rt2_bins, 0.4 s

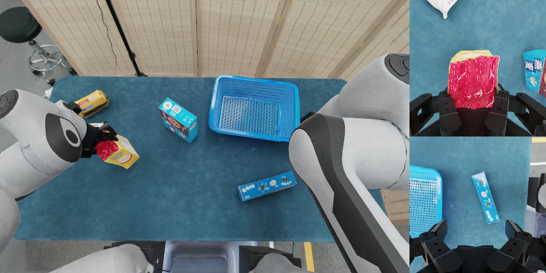R 334 -246 322, 1 1 -100, -100 0 -1, 85. L 365 326 192, 13 -17 -98, 67 -71 21, 48. Camera 135 -1 866, 39 2 -92, 6 -100 1

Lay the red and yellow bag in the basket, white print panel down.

0 128 128 128 128 128 128 0 127 128 126 128 128 129 164
